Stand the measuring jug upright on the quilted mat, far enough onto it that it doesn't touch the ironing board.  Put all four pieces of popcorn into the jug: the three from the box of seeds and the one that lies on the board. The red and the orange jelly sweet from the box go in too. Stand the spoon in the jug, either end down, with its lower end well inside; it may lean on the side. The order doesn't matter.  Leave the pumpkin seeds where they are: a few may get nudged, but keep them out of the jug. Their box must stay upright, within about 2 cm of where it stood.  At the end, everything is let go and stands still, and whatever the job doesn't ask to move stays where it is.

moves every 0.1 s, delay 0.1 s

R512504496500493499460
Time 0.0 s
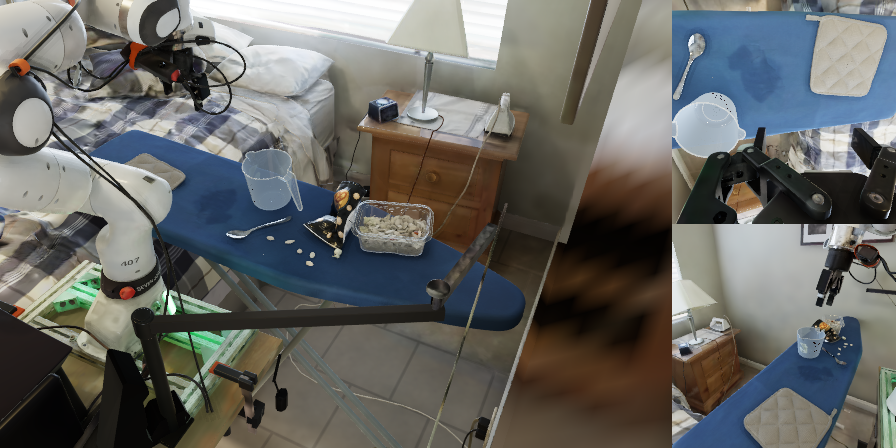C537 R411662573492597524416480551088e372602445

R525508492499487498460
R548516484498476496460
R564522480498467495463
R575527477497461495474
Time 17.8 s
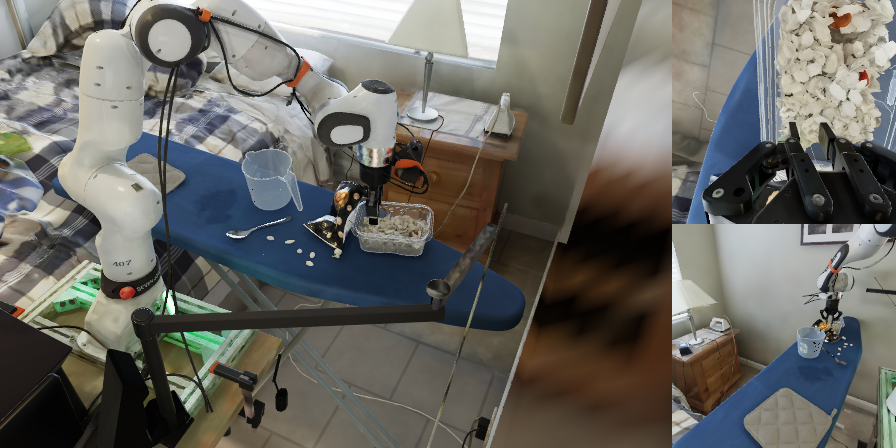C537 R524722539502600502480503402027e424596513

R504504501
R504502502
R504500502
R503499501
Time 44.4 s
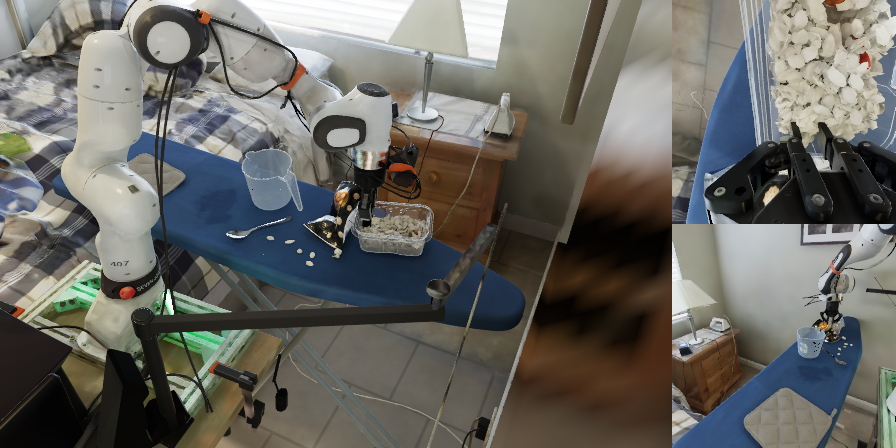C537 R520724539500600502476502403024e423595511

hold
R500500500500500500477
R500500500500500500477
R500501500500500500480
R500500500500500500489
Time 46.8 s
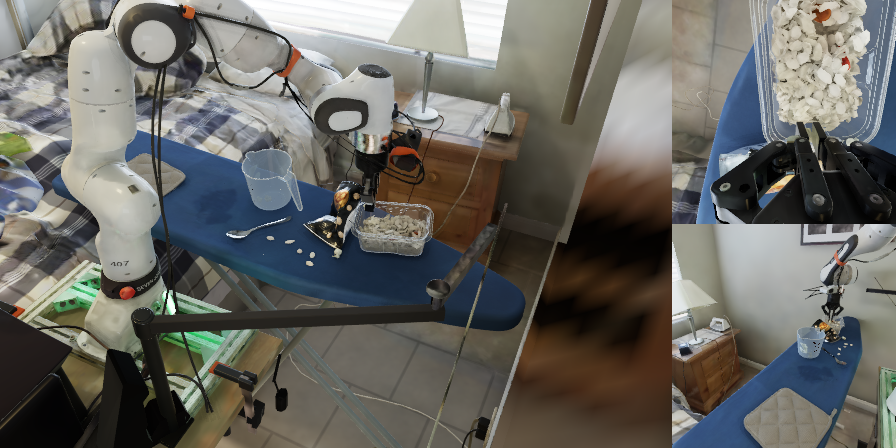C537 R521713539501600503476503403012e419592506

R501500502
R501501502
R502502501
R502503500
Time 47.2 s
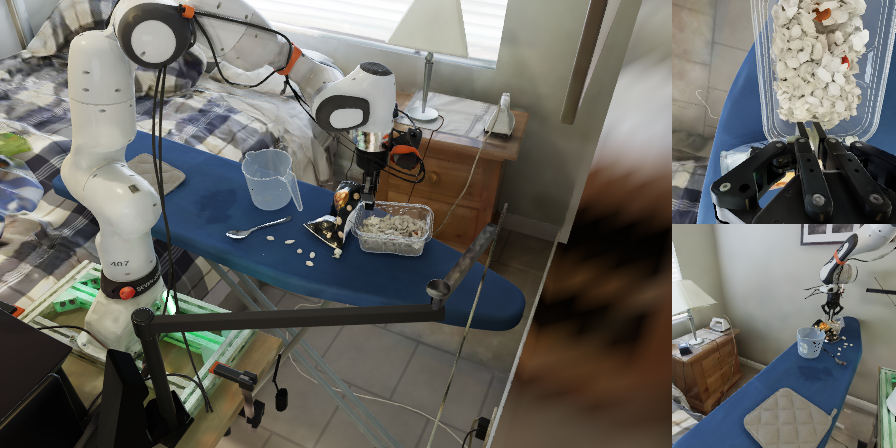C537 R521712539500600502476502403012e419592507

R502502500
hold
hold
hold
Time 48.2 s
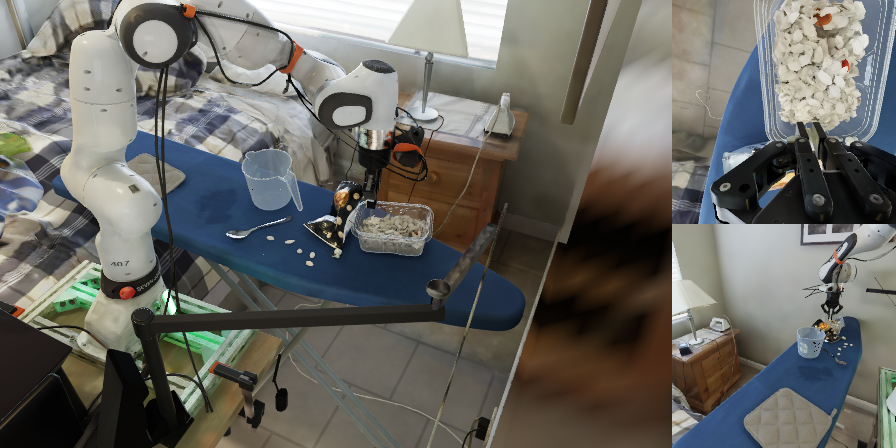C537 R522710540500600502475502403012e419592507

R465459515500525499490
R455469519500532499490
R447482521500537500490
R442490522500539500490
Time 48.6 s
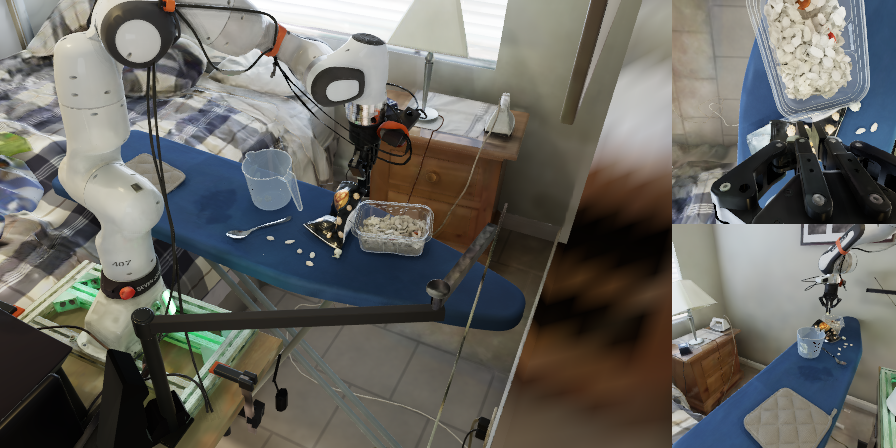C537 R516699545500600501451501413012e412589502

R441493522500540500490
R441493521500540499490
R442492520500540499490
R443491520500541499490
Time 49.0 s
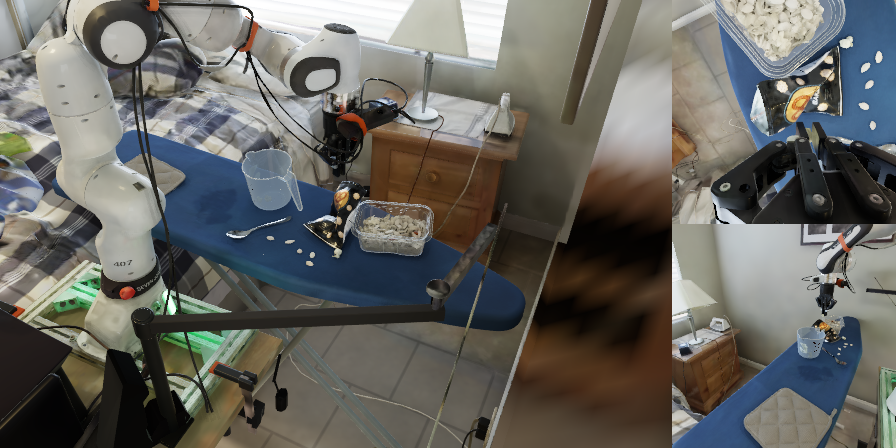C537 R501697554499600500419499441012e406587496

R444491519500541499490
R445492519500541499490
R441493521500533498490
R436494524499525498490
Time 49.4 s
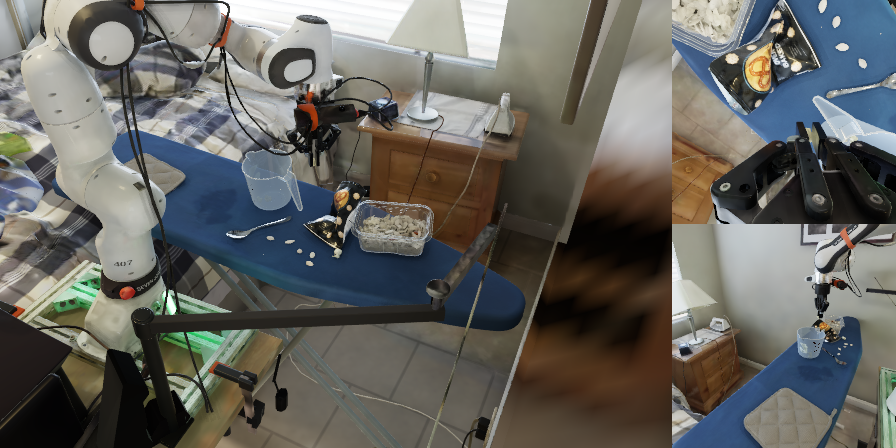C537 R485696562498600500402498479012e399586492

R429499528499515498490
R424503530500508498490
R437522523500503498490
R452538515
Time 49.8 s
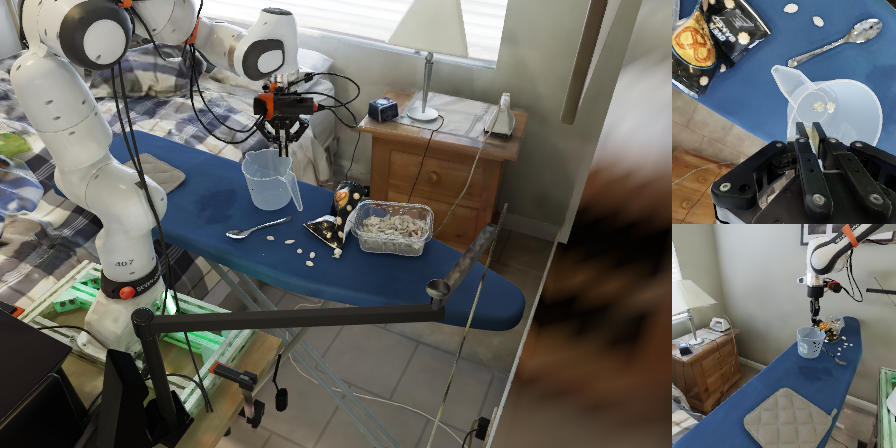C537 R465696573498600499400498496012e394585490

R474552506
R489559501502501498490
R497554500
R499546501
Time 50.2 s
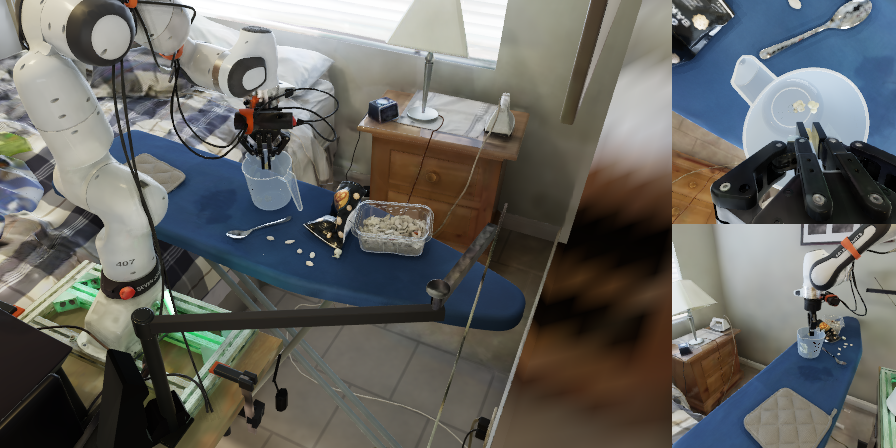C537 R456709575499600498400499496012e395585492

R501536502
R501528502
R501518502503501499490
R500511502503501499490
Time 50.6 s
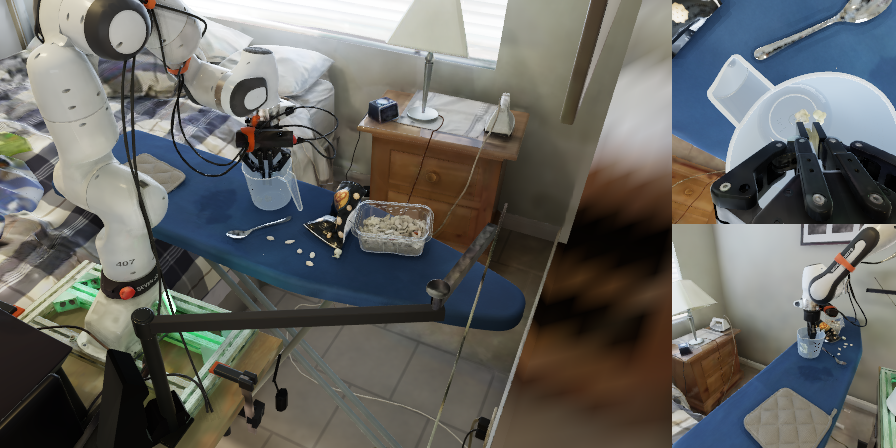C537 R456719575499600498400499496012e398586498

R500505501503501499490
R500503501503500499490
R500502501503500498490
R500502501503500498490
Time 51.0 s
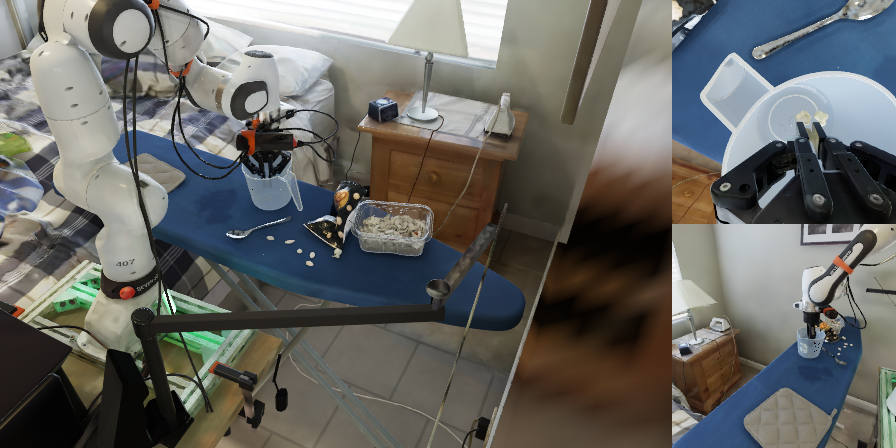C537 R456721576499600498400499497012e399586500

hold
hold
hold
R499498499
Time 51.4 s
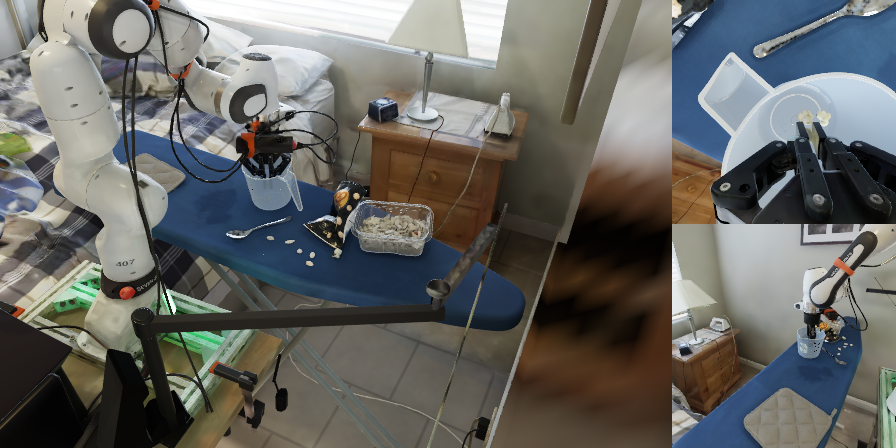C537 R456722576500600500400500497012e399586500

R499497500
R499497499
R499498499
hold
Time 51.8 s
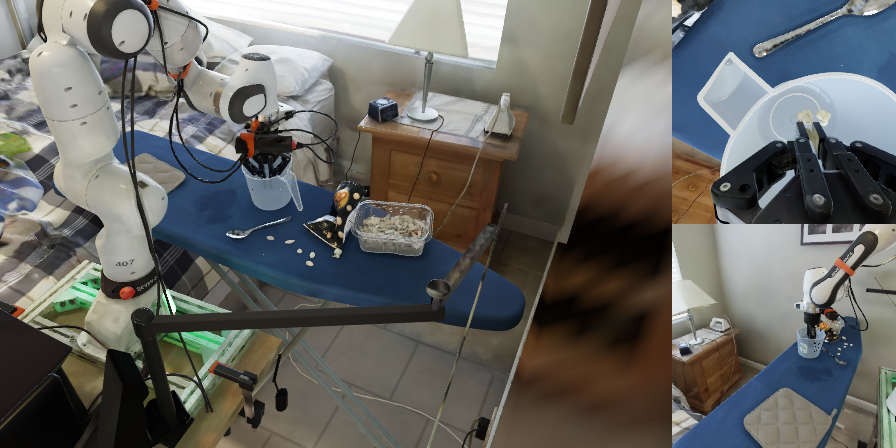C537 R456722576501600500400501497012e399586499

hold
hold
hold
hold
R501500500499500501514
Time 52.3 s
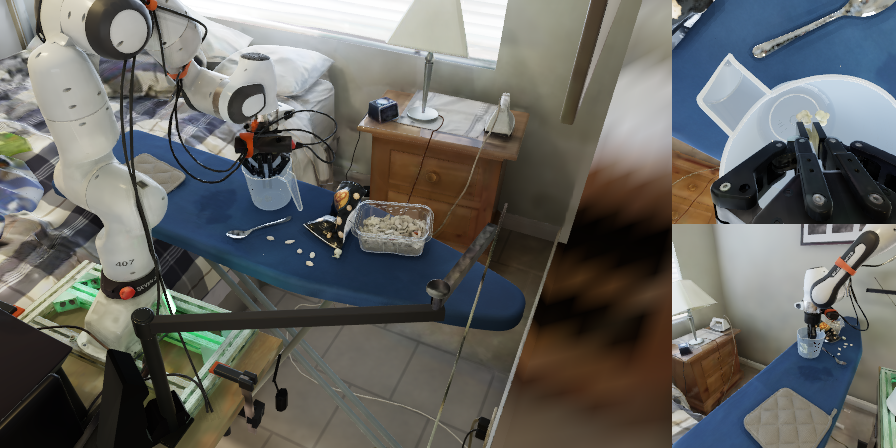C537 R456721575501600501400501497012e399586499

R501500500499500501510
R501500500499500501509
hold
hold
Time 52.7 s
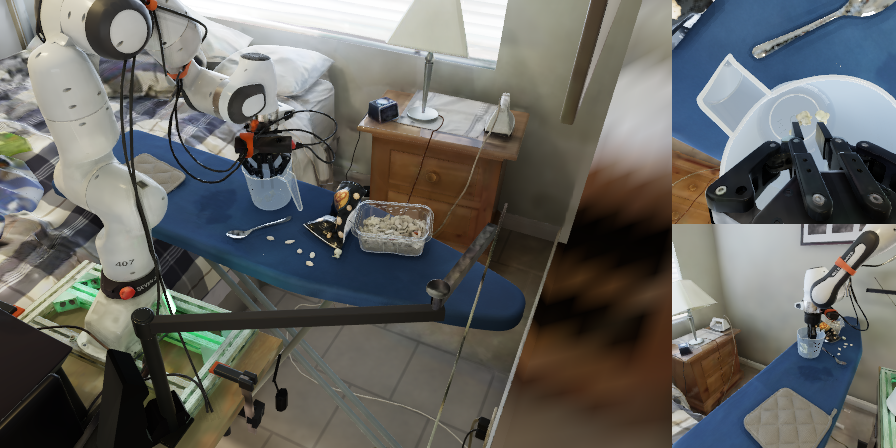C537 R456721575501600501400501497021e399586499

hold
hold
hold
hold
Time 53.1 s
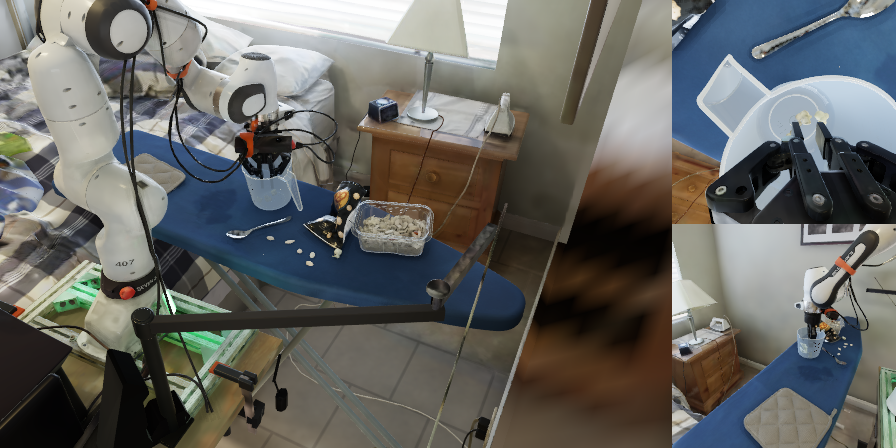C537 R456721575500600500400500497021e399586499

hold
R501487501
R500472501
R500445501
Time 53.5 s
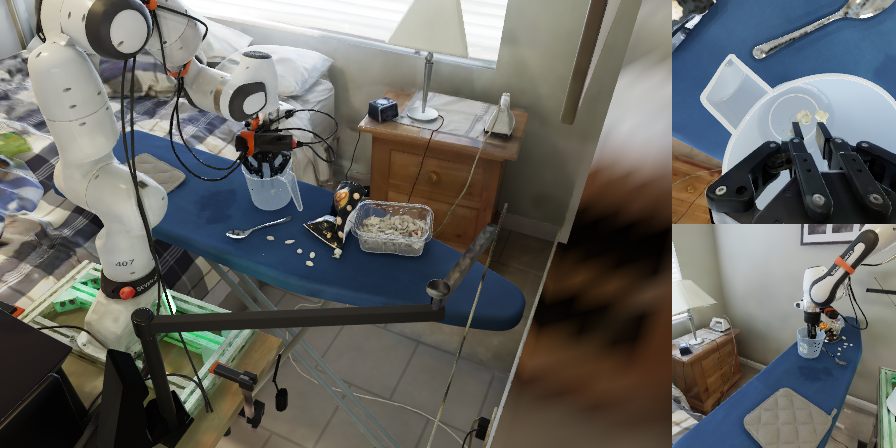C537 R456720575499600499400499497021e398586498

R499422501
R514422490502507498500
R529431478502515497500
R550461461500525497500
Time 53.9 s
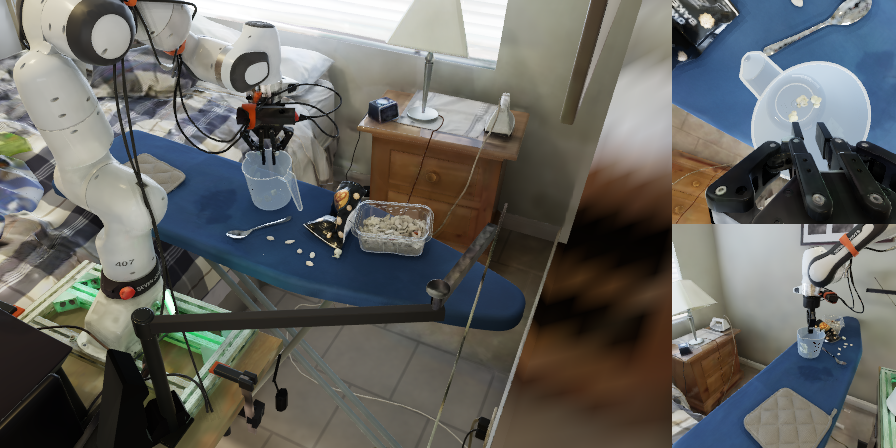C537 R459701576499600499400499499021e394585491

R565486451499533497500
R575504446497537497500
R579511446496538497500
R581513449496539497500
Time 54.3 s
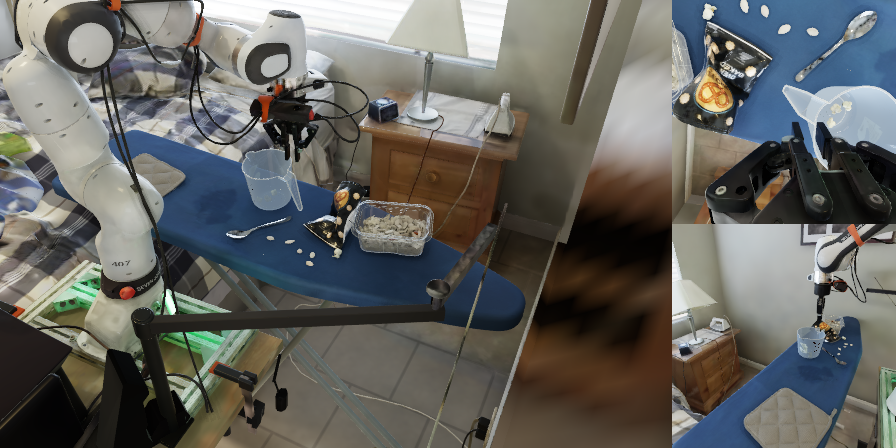C537 R477694562500600501405500530021e393585488

R583513452496539496500
R585513454496539496500
R587513454496539495500
R589514454495539495500
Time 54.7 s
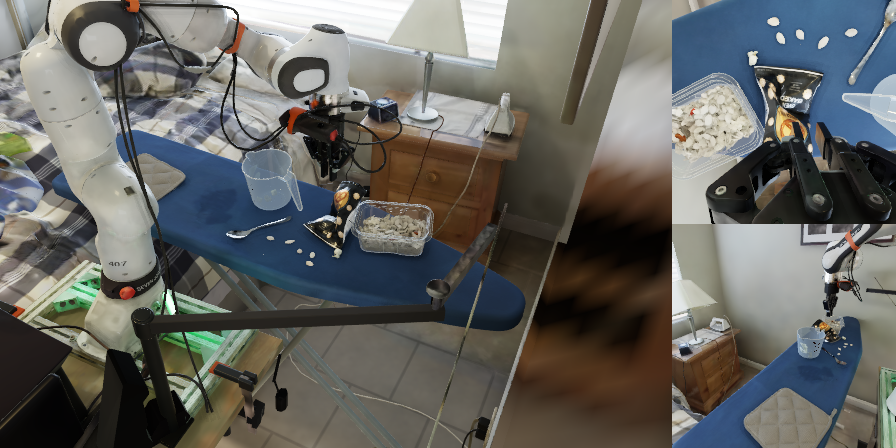C537 R499696545500600498424501564021e402586493

R589514454495539495500
R582517460496537496500
R574519465497535496500
R557527477498526497500
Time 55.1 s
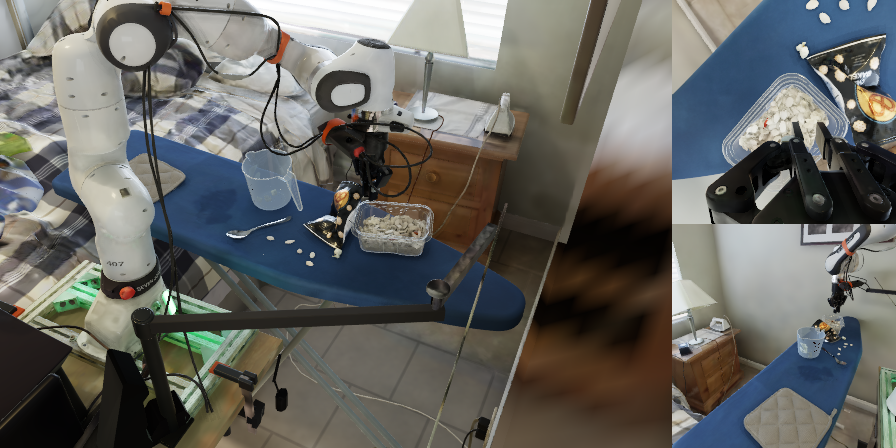C537 R523700530501600495453505588021e415590500

R543533485498517498500
R528535494498510498500
R519533499499506497500
R513522501499504497500
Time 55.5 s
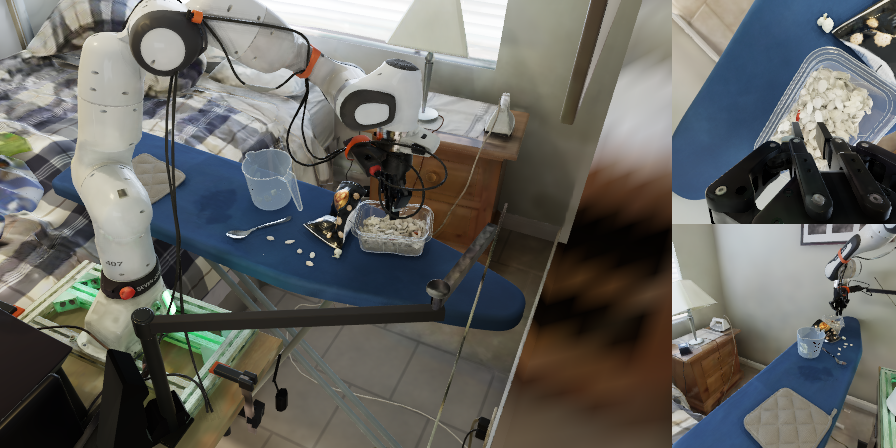C537 R533709524499600493468506594021e426595505

R510511502499503496500
R509502501500503496500
R508499501500503496500
R507498501500503497500
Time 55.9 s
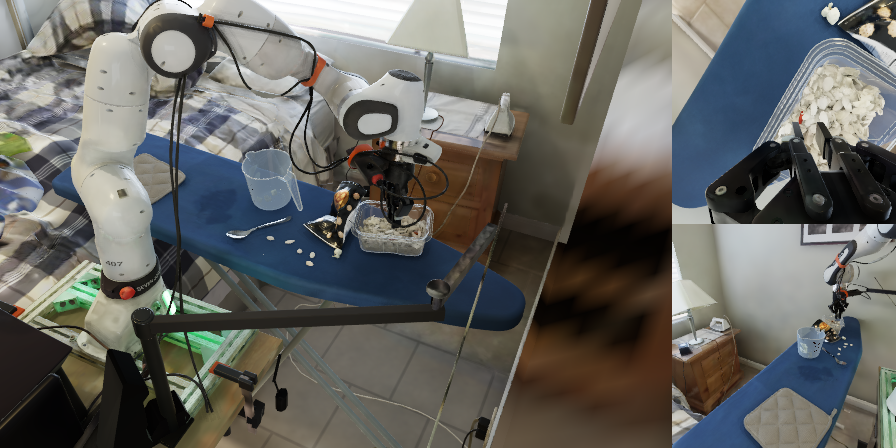C537 R534713524499600492468507595021e429597507

R506499501500503497500
R505500501500502497500
R503500500
hold
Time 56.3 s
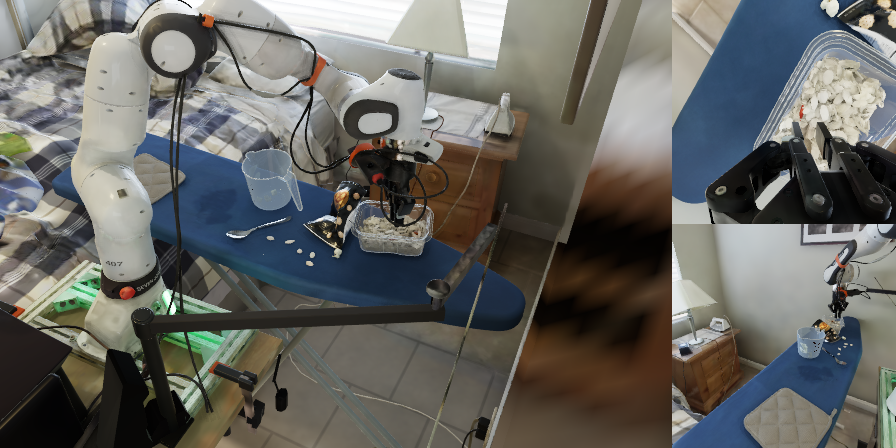C537 R536713524502600493471507595021e429597507

R499502500
R498502500
R498502500
R498501500
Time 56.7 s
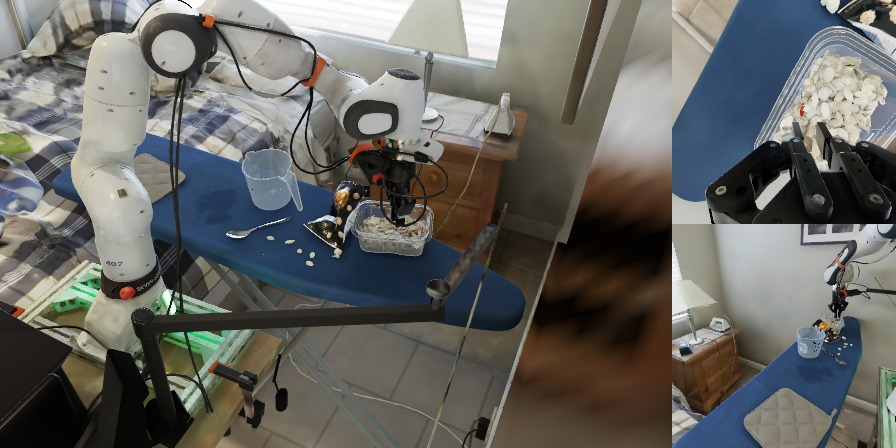C537 R536713524502600493471507595021e429597507

hold
hold
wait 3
R499508499
R499518499
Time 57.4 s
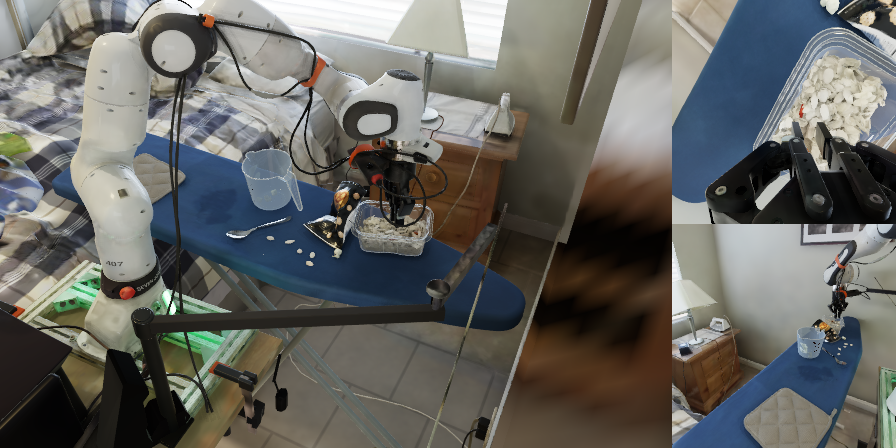C537 R536713525502600493471508595021e429597507

R499522498
R499522499
R500519499
R501515500
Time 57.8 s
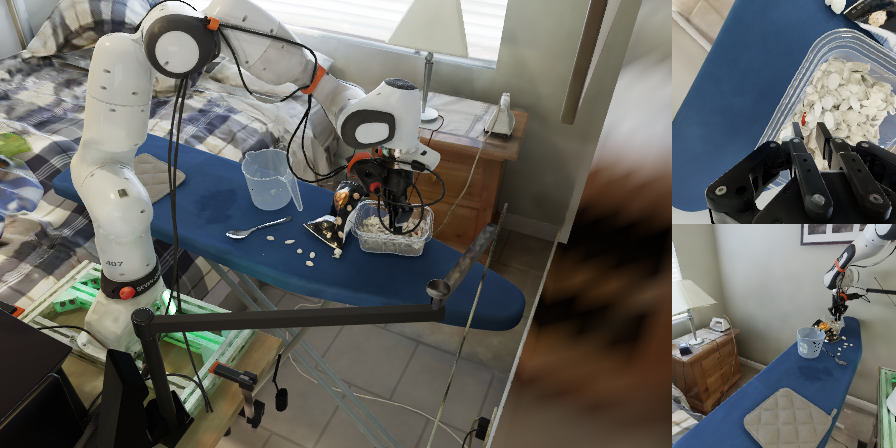C537 R535719524503600492471508595021e430598508

R501514501
R501515501
R501512502
R501508502
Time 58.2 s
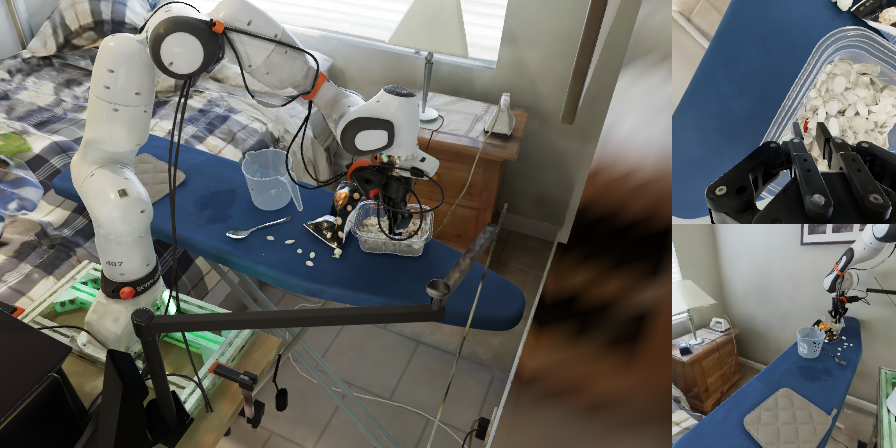C537 R535722523503600491471509595021e431599509

R501505502
R500503503
R500503503
R500503503
R501502502
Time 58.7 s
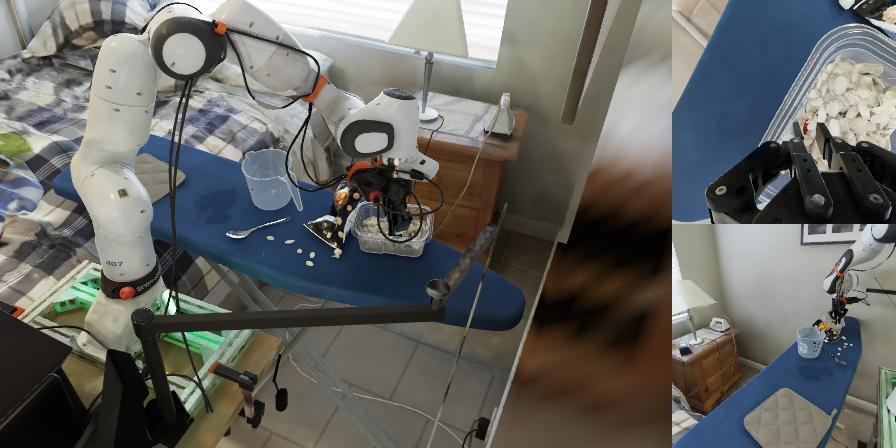C537 R535724523503600491471509595021e432599510

R501502502
hold
hold
hold
